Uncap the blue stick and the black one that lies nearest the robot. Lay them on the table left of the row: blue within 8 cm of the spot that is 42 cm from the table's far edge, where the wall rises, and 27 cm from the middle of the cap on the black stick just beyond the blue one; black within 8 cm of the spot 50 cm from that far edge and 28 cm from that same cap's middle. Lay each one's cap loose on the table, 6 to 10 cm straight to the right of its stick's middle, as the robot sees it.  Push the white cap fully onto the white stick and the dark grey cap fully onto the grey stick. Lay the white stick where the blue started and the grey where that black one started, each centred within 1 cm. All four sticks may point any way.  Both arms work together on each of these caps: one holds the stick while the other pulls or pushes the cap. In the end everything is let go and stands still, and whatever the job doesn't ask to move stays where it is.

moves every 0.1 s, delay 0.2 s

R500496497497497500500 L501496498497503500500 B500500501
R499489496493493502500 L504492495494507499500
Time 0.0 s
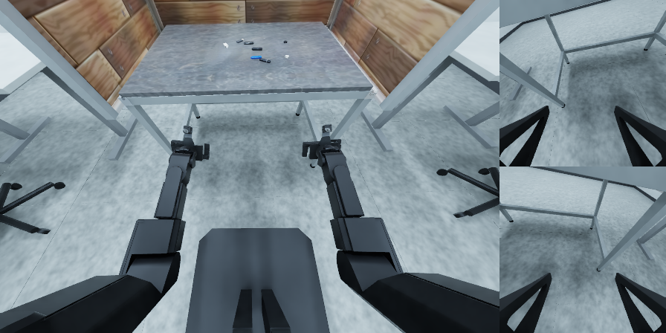C560 R574625353509550586599486498099e580605234 L436625352491552585598518499099e429605234

R503478494492490501493 L501480495493509500493
R506473492491488499493 L498474495492511502493
R505471492491488499492 L500469498493512502492
R505468495491488498500 L499469498492511502500
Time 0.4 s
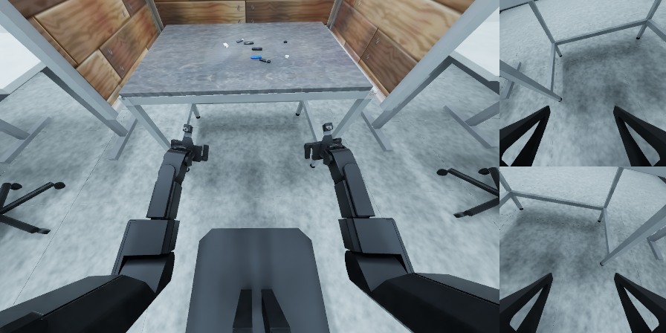C560 R573624348498562578598488512094e586603235 L438624348500564577598516487094e425603235

R504465497491488498494 L501471497492511502493
R505465497492488497500 L500472497492512503495
R505468496492487496493 L500474496492512504493
R504471495491487496495 L500474497492511505495
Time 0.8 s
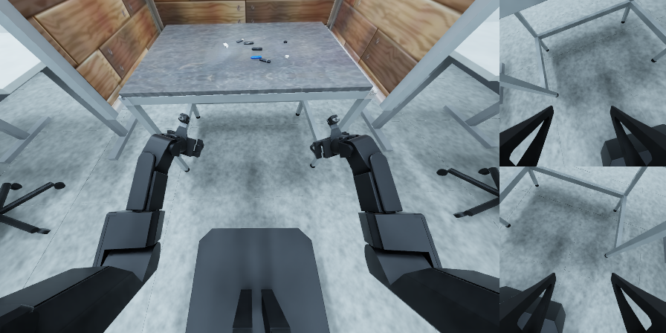C560 R573616343486576563594490533085e597598238 L439615345511575565594513469085e417599240

R502471495491487495494 L504476495491512505493
R500472495491487495500 L504476496492512505495
R500473494491487494493e536465522 L502476495492512505493e469471522
R502473494491487493495e540458523 L502477495491512506500e465466523
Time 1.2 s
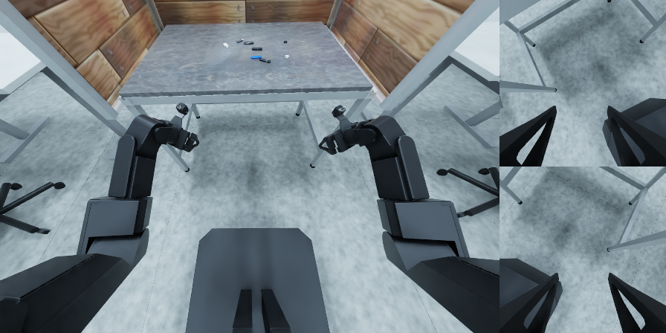C560 R575607338480587546586492551076e607590245 L439606342516585550588511453076e409592248

R507474491491486490494 L497478494492512510493
R501474493492487493500 L503478495492512507495
R502476490492486489493e541427526 L500481491491513510493e453428528
R505476490492486488495e533425526 L496480492492512512500e463426528
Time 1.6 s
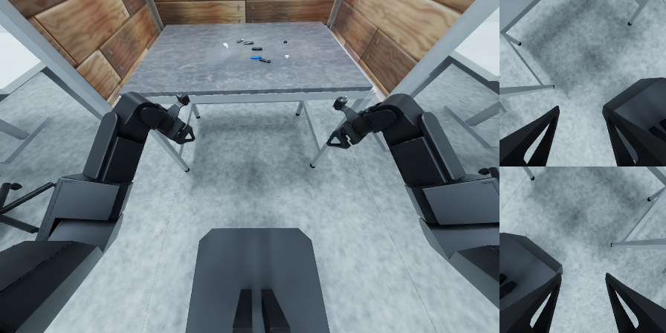C560 R575598334480594529574496567067e621573253 L441596339519592534578507438067e396578257

R505475489492485488494 L497481492492512511494
R503477489492486489500 L501482491492513510500
R501478489492487489493e507435523 L500483491492512510493e491436524
R505476489492487488495e503432521 L497482492492511511495e494433523
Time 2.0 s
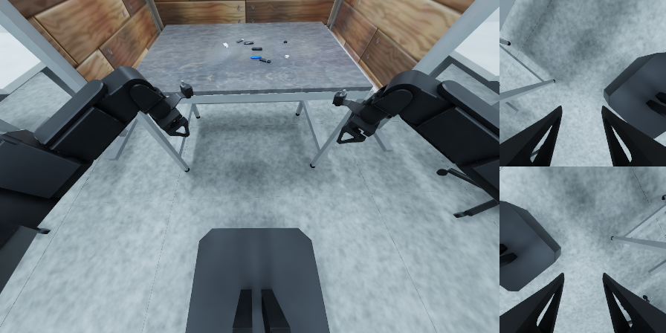C560 R576589329489599513560496580058e632546263 L442587336513597519566506425059e383551268

R507475489494487487493 L495481492493510512493
R505478488494487488500 L497483491493511511495
R502479486493487488494 L497484491493511511493
R504476489495488487500e486440515 L496482493494510512495e514440516
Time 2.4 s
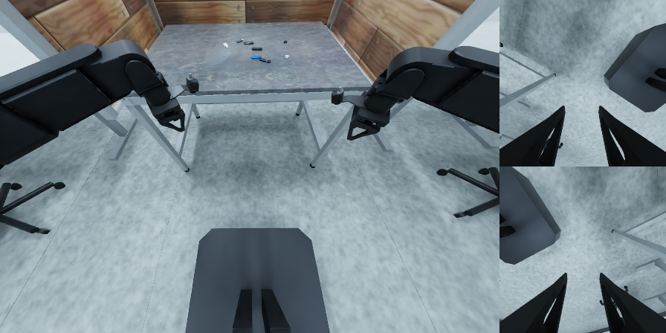C560 R577581325503600501543497590049e633522271 L443579333502600507552505415050e383527277

R501476489496486487494 L499481492494511512493e518442516
R500477489496486486495 L502481493494512512500
R499479487495487487493e476449511 L504483492495512512493
R501476488497486486500 L502484492495511512500
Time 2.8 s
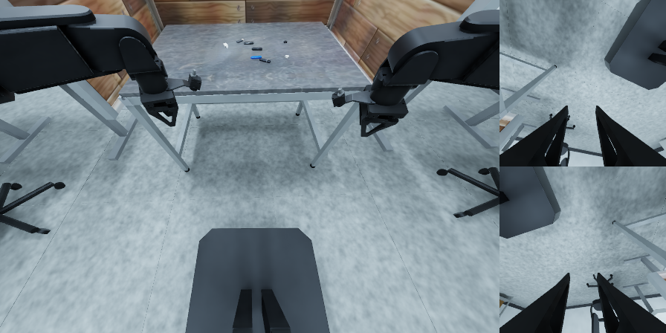C560 R579572320521598496526498597040e628501276 L442570329487599498538504408040e387504283

R501478490498488488500 L502485493496510510495e527457509
R499484490498491492500 L502488495498508509500e524465507
R498493494499496499500 L503496495499504501500
R495497498501499507500 L505502496500501493500
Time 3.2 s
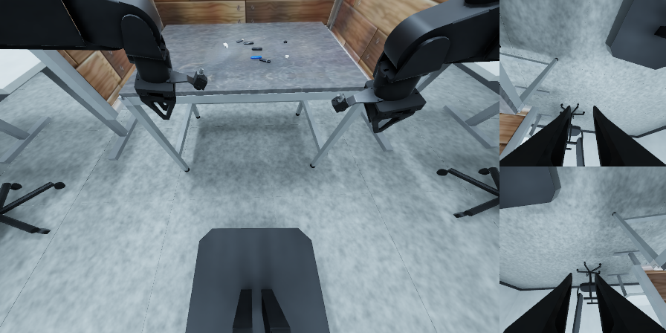C560 R580565316537593497509499600035e621486279 L442563327472596496525503403033e395489286

R495501499501501513500 L505504497501499487500
R495502499501502517500 L504504497503498483500e482505484
R495502500502502518500 L504505497503498482500e480508483
R495504501502503517500 L504505496503500484500
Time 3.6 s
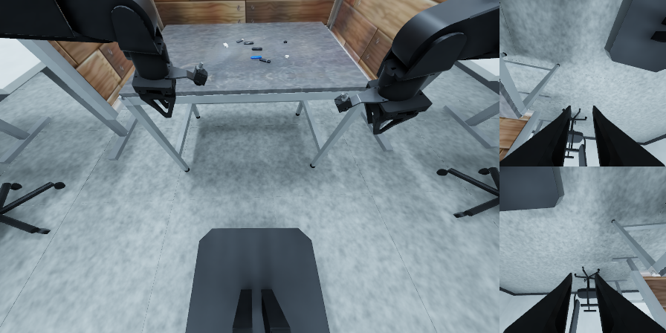C560 R577565314526596498506500600035e622485276 L445562327484599499524503403033e395486284

R500504501501503510500 L500504498502499490500
R499503502500502510500e512516490 L502505496501499490500
R495503503501501515500e514520488 L506506497502500485500
R499504502501502510500 L501506497501500490500
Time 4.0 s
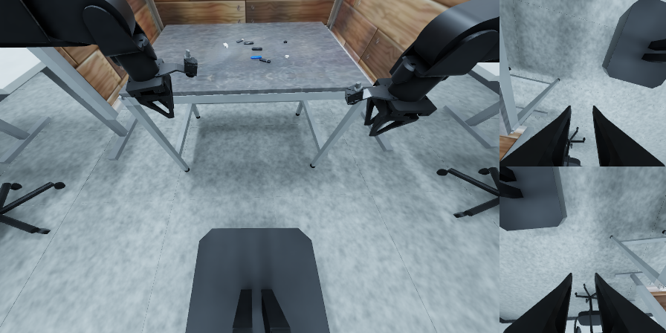C560 R575565314505600500508500600035e628489270 L447562327504600504526503403033e389488279

R502503502501503507500 L498506497500499493500
R496502502501501509500 L504504498501500491500
R501502501500502505500 L499504498500499494500e491513493
R504502501 L497505497e494510496
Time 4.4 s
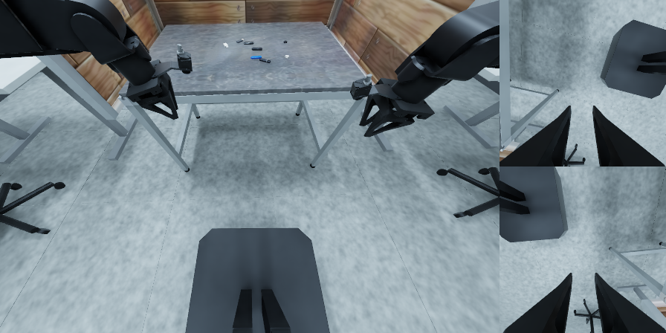C560 R572567314489599501508500600035e632494267 L450563327519598507526502403033e385492276

R501500502 L500504498
L499503499
R501500502 L499503499
L499503499
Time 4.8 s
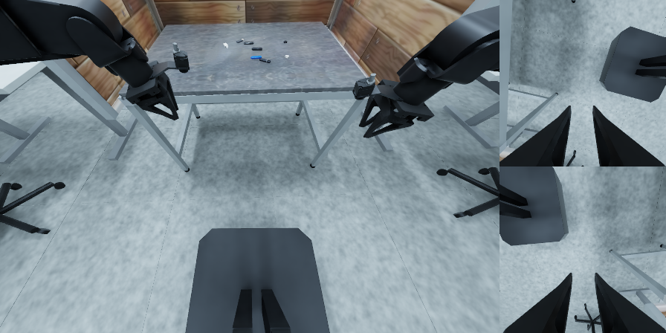C560 R573567314486599501509500600035e633495266 L450563327523597507526501404033e383494274

L499503499
L499502499
hold
hold
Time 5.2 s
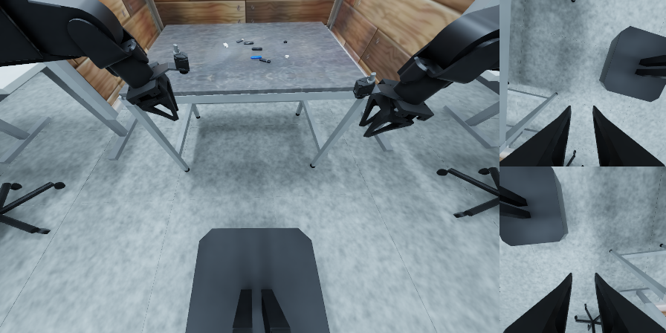C560 R573567315486599501510500600035e633495266 L449564326522597507526501404033e383494275

B505500500
B510500500
B515500500
B519501500
B520501500
B520501500
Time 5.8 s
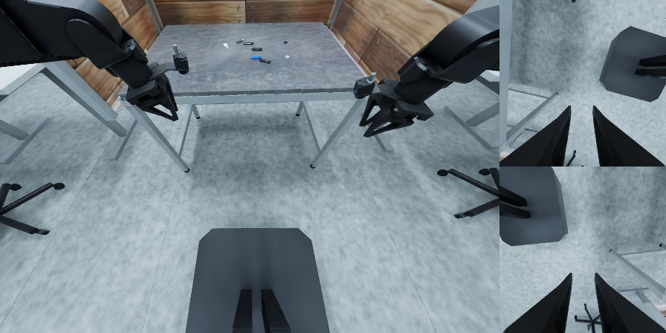C561 R574568315486599501510500599035e634495266 L451564328523597507526501403033e384495276

B520501500
B520501500
B520501500
B520502500
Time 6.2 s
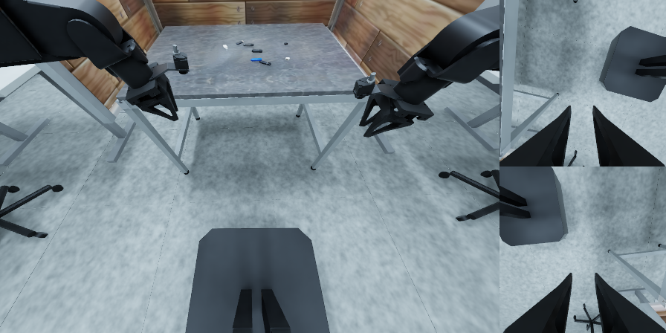C560 R574568315486599501510500600035e634496266 L450565326523597507527501404033e384495274

B520502500
B520502500
B520502500
B520502500
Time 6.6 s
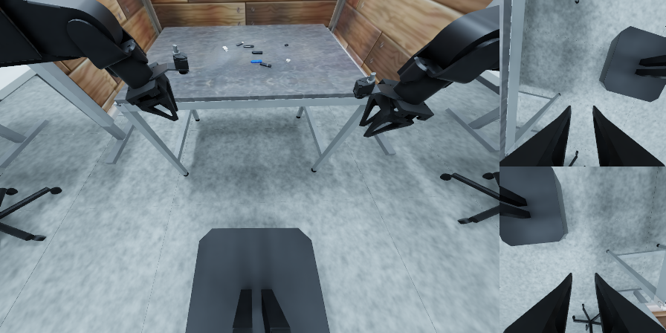C561 R578571310486599501511500599035e637499261 L454568323523597507526501403033e387498271

B520502500
B520502500
B520502500
B520502500
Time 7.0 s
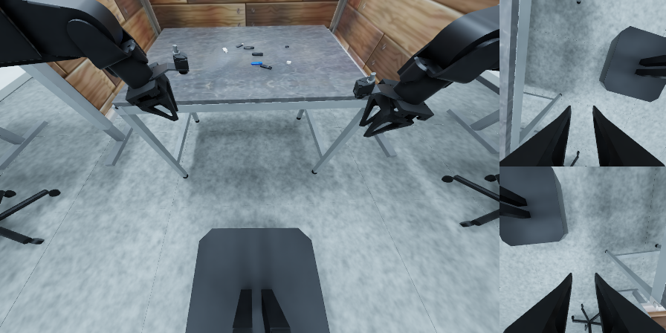C560 R573572319486599501509500600035e633500270 L450569330523597507527501404033e384499278

B520502500
B520502500
B520502500
B520502500
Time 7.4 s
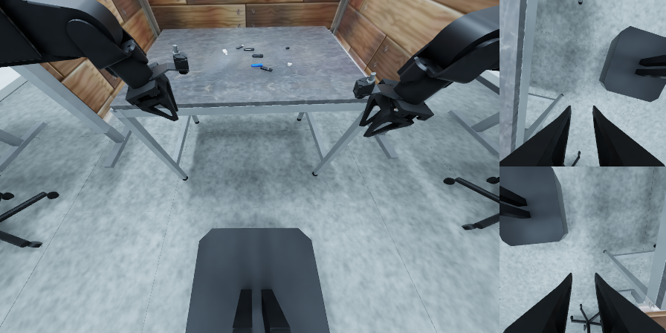C560 R572567316486599501509500600035e632494267 L448563327523597507527501404033e383494275

B520502500
B520502500
B520502500
B520502500
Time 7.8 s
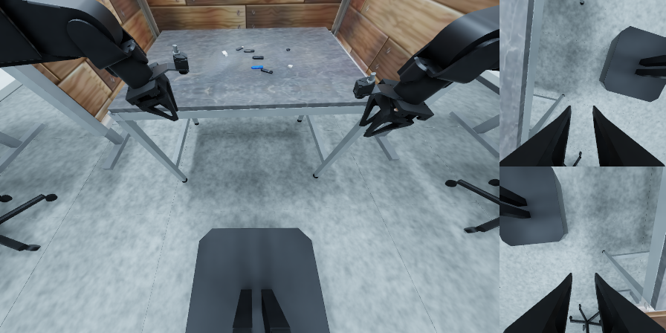C561 R572565315486599501510500600035e632493267 L448562327523597507527501404033e383492275

B520502500
B520502500
B520502500
B520502500
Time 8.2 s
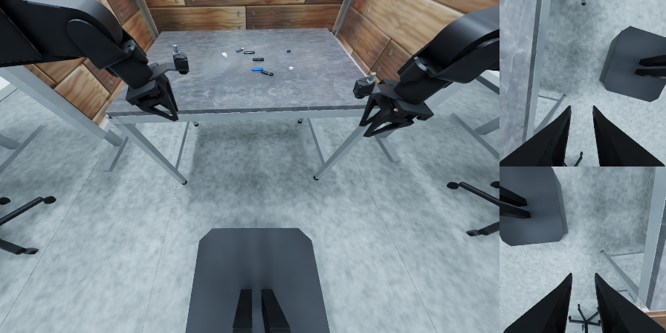C561 R572568317486599501509500600035e632496268 L448565327522597507527501404033e383495275

B520502500
B520502500
B520502500
B520502500
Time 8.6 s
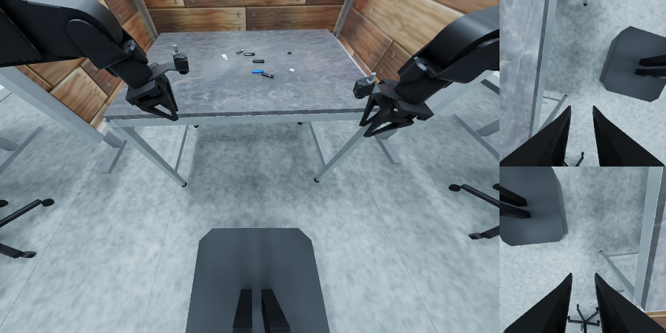C560 R576565316486599501510500600035e636493267 L452562328523597507527501404033e386492276

B520502500
B520502500
B520502500
B520502500
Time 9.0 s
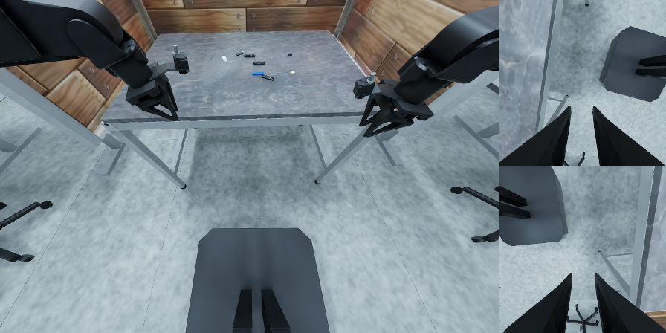C560 R577572314486599501510500599035e636500264 L453569326523597507526501403033e387500274

B520502500
B520503500
B520503500
B520502500
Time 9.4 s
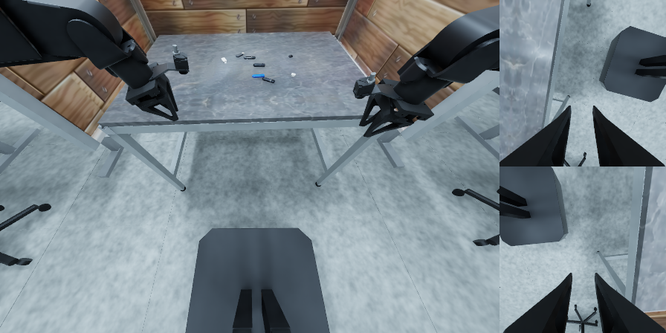C560 R576569315486599501509500600035e636496266 L452565326523597507527501404033e386496274

B520502500
B520502500
B520502500
B520502500
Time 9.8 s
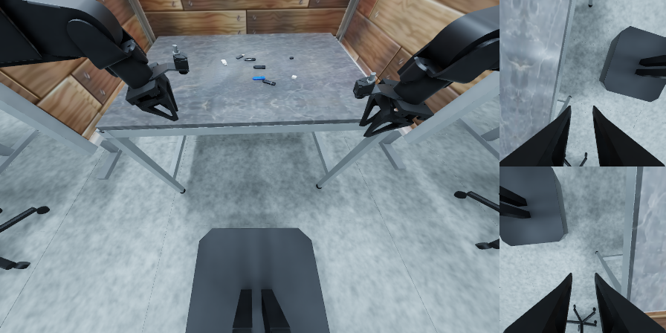C560 R572568321486599501509500600035e632496273 L448565333523597507527501404033e382495280

B520502500
B520502500
B520502500
B520502500
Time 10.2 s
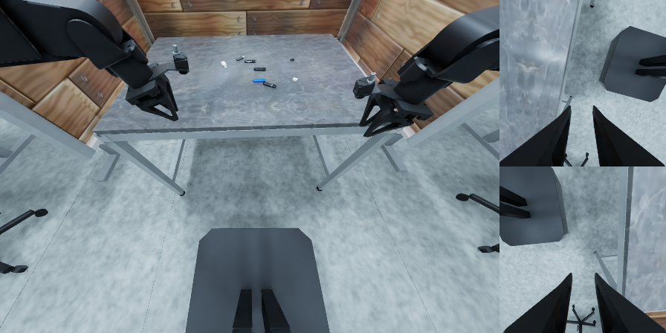C560 R575572313486599501509500600035e635499264 L451568324523597507527501404033e385499272

B520502500
B520502500
B520502500
B520502500
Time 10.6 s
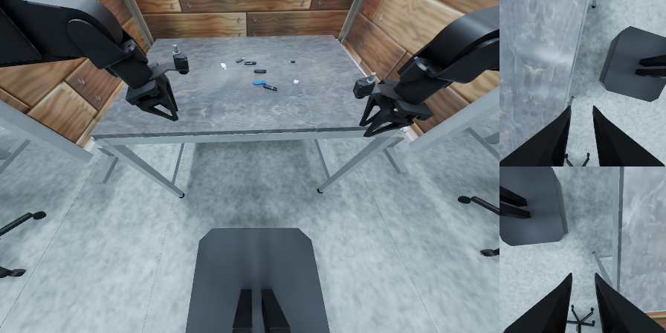C561 R572569314486599501510500599035e632497265 L448565326523597507526501403033e382496274

B520502500
B520502500
B520502500
B520502500
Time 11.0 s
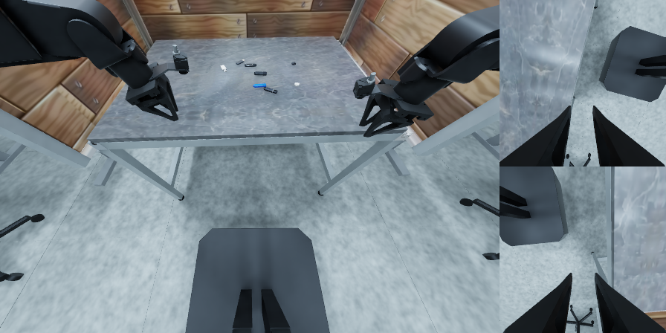C560 R572568315486599501510500600035e632496266 L448564327523597507527501404033e382495275

B520502500
B520502500
B520502500
B520502500
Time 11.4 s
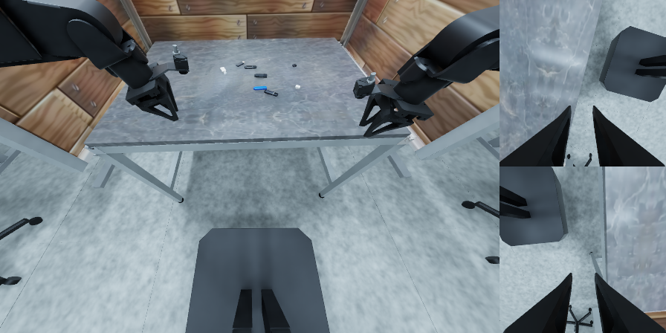C560 R572568317486599501509500600035e632496268 L448564327522597507527501404033e383495275

B520502500
B520502500
B520502500
B520503500
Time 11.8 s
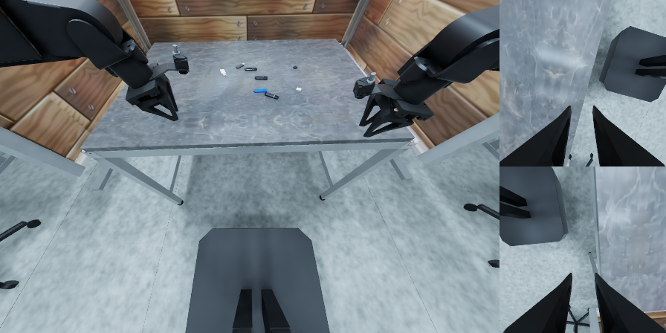C560 R574571315486599501509500600035e635499267 L450568326522597507527501404033e385498273

B520503500
B520502500
B520502500
B520502500
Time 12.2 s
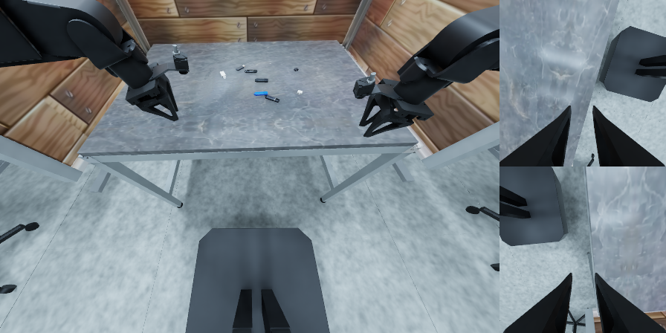C560 R574568316486599501510500600035e634496267 L451564328523597507527501404033e385495276

B520502500
B520502500
B520502500
B520502500
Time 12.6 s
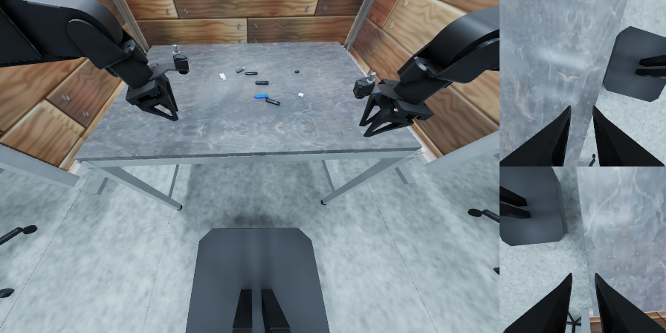C560 R572568319486599501508500600035e633496271 L448565328522597507529501404033e383496275

B520502500
B520502500
B520502500
B520502500
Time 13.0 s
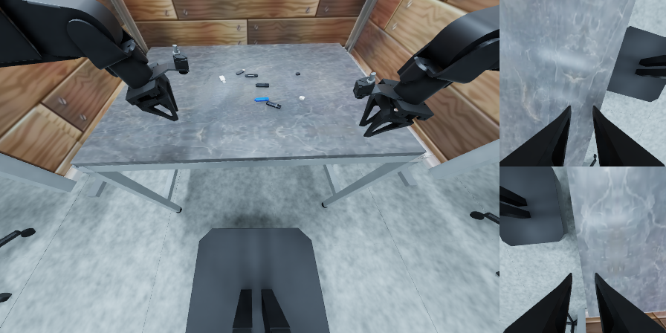C561 R573570315486599501509500600035e634498267 L449567326522597507527501404033e384497273

B520502500
B520502500
B520502500
B520502500
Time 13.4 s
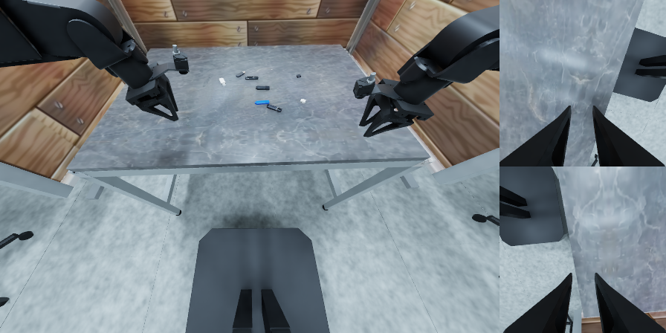C561 R573571313486599501509500600035e633498265 L449567324523597507527501404033e384498272

B520502500
B520502500
B520502500
B520502500
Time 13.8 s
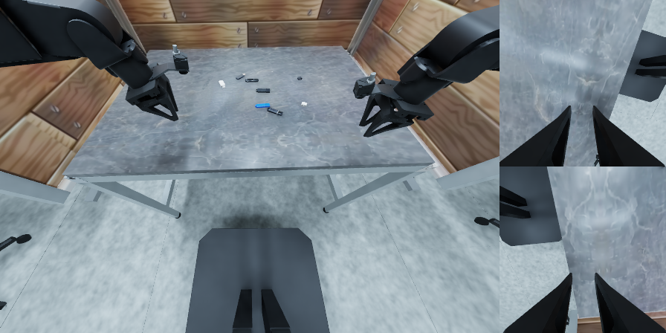C560 R573567315486599501511500599035e633495265 L450564327523597507526501403033e383495276

B520502500
B520502500
B520502500
B520502500
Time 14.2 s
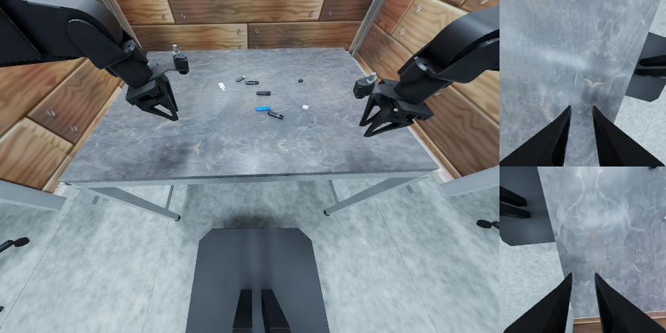C560 R574568317486599501509500600035e635496268 L451564327522597507527501404033e385495275

B520503500
B520503500
B520502500
B520502500
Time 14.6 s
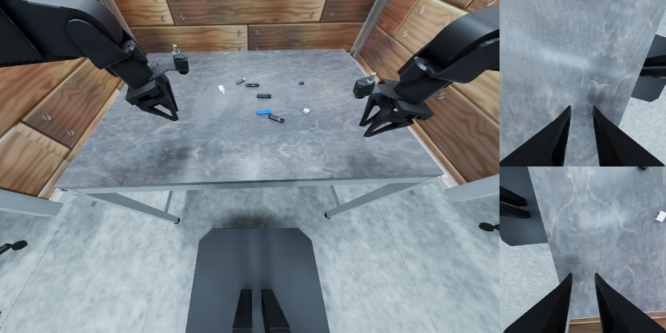C560 R574569319486599501509500600035e635496270 L451565330522597507527501404033e385496278

B520502500
B520502500
B520502500
B520502500
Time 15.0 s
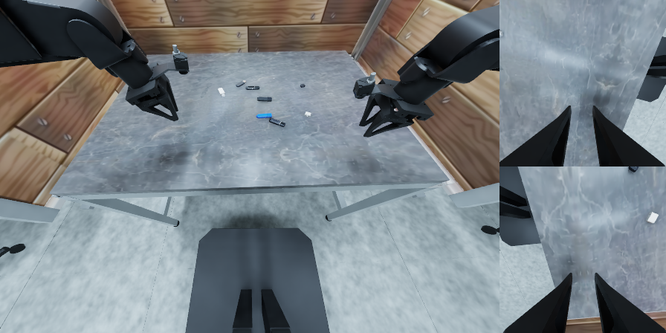C560 R571570313486599501509500600035e631498265 L447567324522597507527501404033e381497272

B520502500
B520502500
B520502500
B520502500
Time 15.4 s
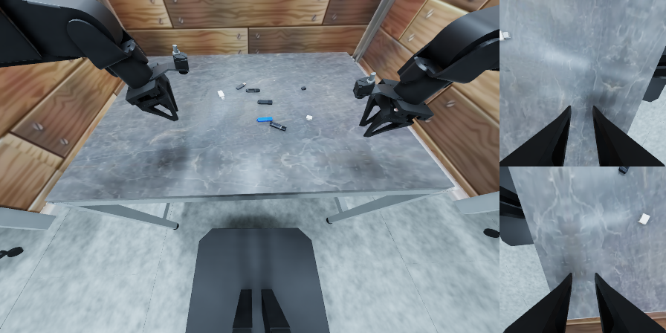C561 R572568315486599501510500600035e632496266 L448564327523597507526501404033e382495275

B520502500
B520502500
B520502500
B520502500
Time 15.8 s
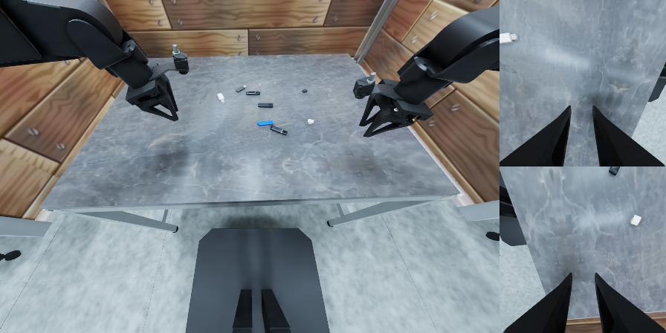C561 R574568315486599501510500600035e634496266 L451565326523597507527501404033e385496274

B520502500
B520502500
B520502500
B520502500
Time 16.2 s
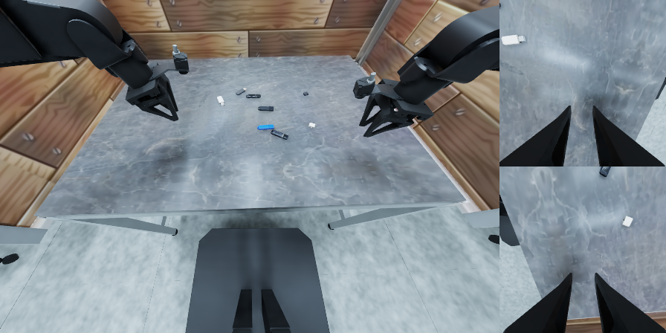C560 R573567317486599501509500600035e633495268 L449564328522597507527501404033e383495276

B520502500
B520502500
B520502500
B520502500
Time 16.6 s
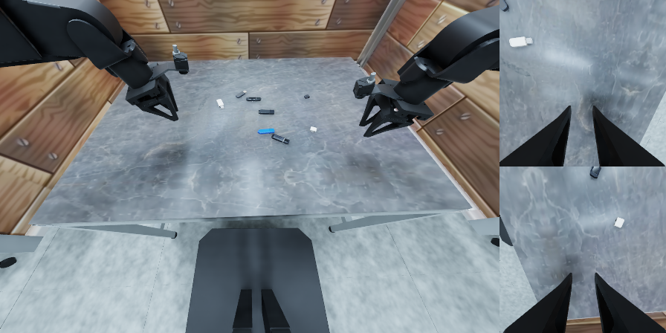C560 R574569321486599501508500600035e635497273 L450566331522597507528501404033e385497278

B520503500
B520503500
B520502500
B520502500
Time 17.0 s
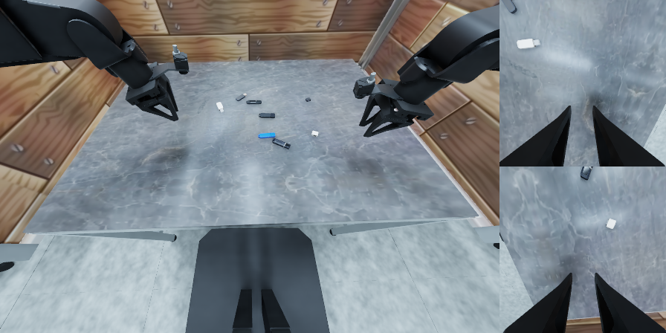C560 R576572318486599501510500600035e636500269 L452569330523597507526501404033e386499278

B520502500
B520502500
B520502500
B520502500
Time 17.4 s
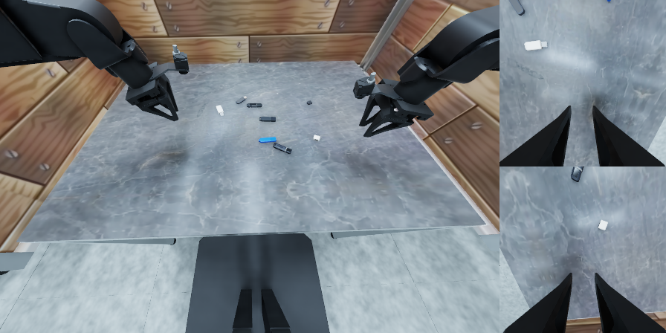C561 R570565312486599501509500600035e630493263 L446562322522597507527501404033e380493270

B520502500
B520502500
B520502500
B520502500
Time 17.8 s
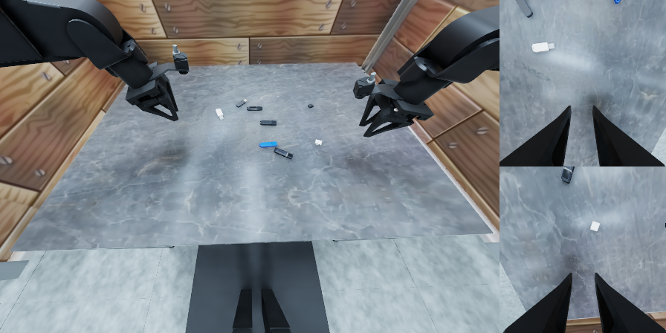C560 R573564312486599501510500600035e633492264 L449561324523597507527501404033e383492272

B520502500
B520502500
B520502500
B520502500
